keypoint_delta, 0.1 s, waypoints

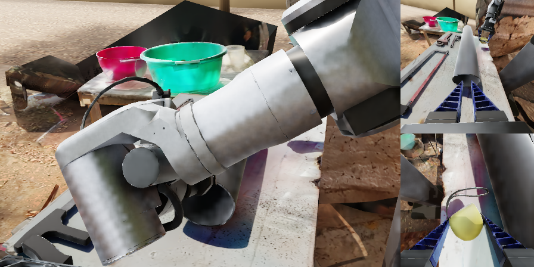R 246 398 1006, -26 81 -53, -93 -6 36, 79. L -18 329 574, 26 39 89, 96 -17 -20, 21. Camera 472, 0 41 91, 100 0 0

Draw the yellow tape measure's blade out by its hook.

R506509505462500516537504486 L499499500505502499497504501
